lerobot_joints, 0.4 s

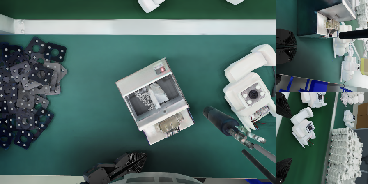R joints 19 -7 -28 -153 19 71 60, 374 -339 230, 78 21 -59, 26 -97 -1, 92. L joints 61 35 -19 -114 -16 -18 -15, 34 25 36, 37 -80 -47, -91 -42 0, 0. Camera 276 19 809, -9 3 -100, 0 -100 -3
{"right_j1.pos": 18.9, "right_j2.pos": -7.1, "right_j3.pos": -27.6, "right_j4.pos": -153.2, "right_j5.pos": 18.7, "right_j6.pos": 71.4, "right_j7.pos": 60.2, "right_grip.pos": 100, "left_j1.pos": 60.6, "left_j2.pos": 34.8, "left_j3.pos": -19.4, "left_j4.pos": -114.5, "left_j5.pos": -16.3, "left_j6.pos": -17.6, "left_j7.pos": -15.2, "left_grip.pos": 0}

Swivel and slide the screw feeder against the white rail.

{"right_j1.pos": 18.9, "right_j2.pos": -7.1, "right_j3.pos": -27.6, "right_j4.pos": -153.2, "right_j5.pos": 18.7, "right_j6.pos": 71.4, "right_j7.pos": 60.2, "right_grip.pos": 100, "left_j1.pos": 62.3, "left_j2.pos": 28.4, "left_j3.pos": -22.1, "left_j4.pos": -112.2, "left_j5.pos": -19.6, "left_j6.pos": -18.0, "left_j7.pos": -8.3, "left_grip.pos": 0}
